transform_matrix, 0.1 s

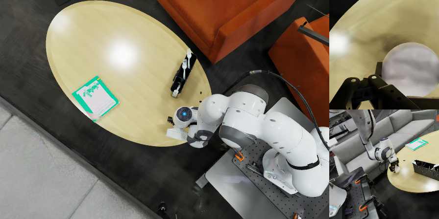R 480 168 38, 3 0 -100, 86 51 2, 74. Camera 355 403 1536, 16 -15 -97, -70 -71 0
matrix: -0.511 0.859 0.027 0.480 0.860 0.511 0.001 0.168 -0.013 0.023 -1.000 0.038; gripper: 0.074

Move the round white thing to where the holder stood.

matrix: -0.502 0.865 0.001 0.476 0.865 0.502 -0.001 0.172 -0.001 0.001 -1.000 0.032; gripper: 0.034
